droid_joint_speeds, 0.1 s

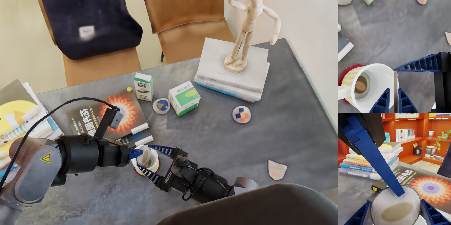R joints -1 -33 47 -100 156 14 81, 332 29 143, 67 73 -10, 74 -68 0, 59. L joints -30 45 -30 -102 -95 -64 -89, 348 49 159, 7 -71 -70, -55 -61 57, 10. Camera 141 15 902, 37 -10 -92, -26 -97 0

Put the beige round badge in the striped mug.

[0.00, 0.00, 0.00, 0.01, 0.00, 0.00, 0.00, 0.44, 0.01, 0.00, 0.00, -0.02, -0.01, 0.02, 0.01, 1.00]
